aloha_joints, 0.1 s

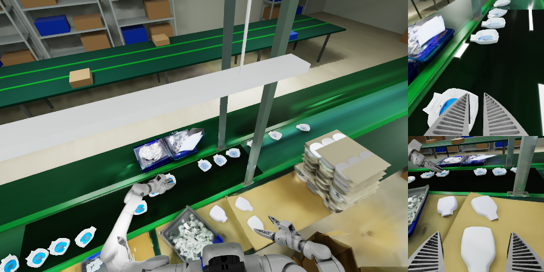R joints -134 -29 53 -142 44 -16 37, 273 -299 122, 67 48 -57, 52 -85 -11, 119. L joints 26 58 28 -87 -29 27 -43, 644 248 53, 53 -53 -67, -77 -63 -10, 23. Camera -113 58 1300, 69 -5 -72, -9 -100 -2
[0.456, 1.010, 0.495, -1.518, -0.507, 0.465, -0.749, 0.19, -2.335, -0.498, 0.926, -2.482, 0.761, -0.287, 0.647, 0.99]

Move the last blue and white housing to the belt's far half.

[0.465, 1.055, 0.463, -1.581, -0.538, 0.514, -0.756, 0.21, -2.335, -0.498, 0.926, -2.482, 0.761, -0.287, 0.647, 1.00]
